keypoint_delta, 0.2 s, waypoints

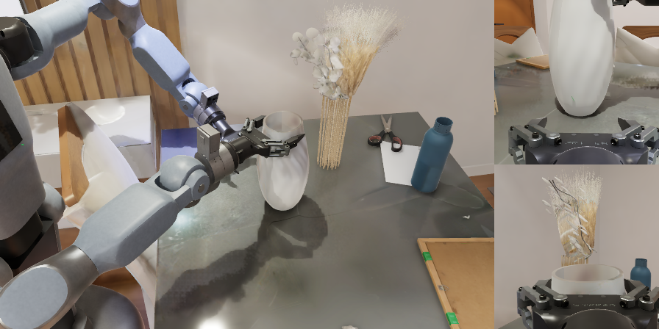R 89 582 842, 78 0 63, 63 0 -78, 98. L 6 768 916, 60 29 -74, -78 0 -63, 103. Camera 816, -1 64 77, 100 2 0

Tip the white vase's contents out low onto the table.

R500500500512500485489500513 L539522452496499497503499502
